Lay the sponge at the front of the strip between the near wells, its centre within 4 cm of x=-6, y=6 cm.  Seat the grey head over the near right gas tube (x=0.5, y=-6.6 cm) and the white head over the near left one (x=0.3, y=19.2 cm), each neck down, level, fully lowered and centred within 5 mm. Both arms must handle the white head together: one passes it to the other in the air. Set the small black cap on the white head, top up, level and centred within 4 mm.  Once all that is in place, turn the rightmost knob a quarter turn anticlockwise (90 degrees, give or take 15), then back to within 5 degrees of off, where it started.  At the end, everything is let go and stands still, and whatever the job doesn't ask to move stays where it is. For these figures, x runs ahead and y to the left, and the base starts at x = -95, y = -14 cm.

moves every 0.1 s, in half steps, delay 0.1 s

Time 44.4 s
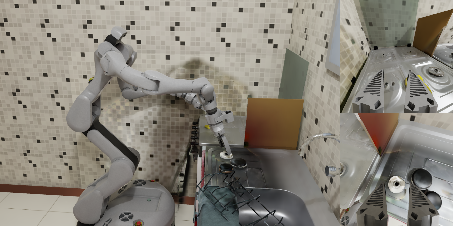C520 R581695640537593509522501402085e481601604 L585686762585540465461501408084e429651802 E500536

R504500501
hold
hold
hold
hold
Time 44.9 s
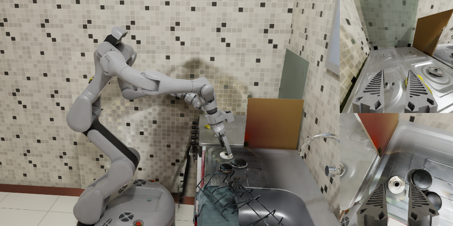C520 R581695640538592509522501402085e481601604 L585686762585540465461501408084e429651802 E500536

hold
R500514500
R500526502
R498532502
R499530504
R498528502
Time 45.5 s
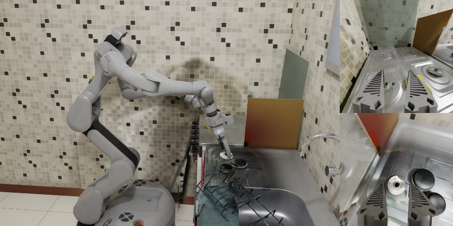C520 R582699640538592509522501402085e480603605 L585686762585540465461501408084e429651802 E500536

R500524502
R500518500
R500512500
R500508500500502502495
